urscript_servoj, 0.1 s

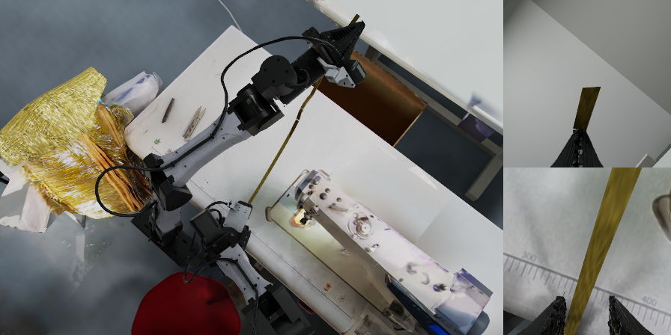R joints 78 99 55 -28 26 54, 148 90 30, 49 15 -86, 33 -94 2, 31. L joints -17 103 120 3 -3 56, 511 87 579, 92 -22 32, 12 -62 -78, 1. Camera -8 -98 1341, 23 20 -95, 65 -76 0
servoj([1.3586, 1.7354, 0.9572, -0.4969, 0.4595, 0.9371]) # right
rq_move(171) # right
servoj([-0.2929, 1.8037, 2.0918, 0.0482, -0.0535, 0.9777]) # left
rq_move(252) # left

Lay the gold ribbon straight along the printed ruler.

servoj([1.3486, 1.7348, 0.9279, -0.4161, 0.4523, 0.9267]) # right
rq_move(172) # right
rq_move(255) # left
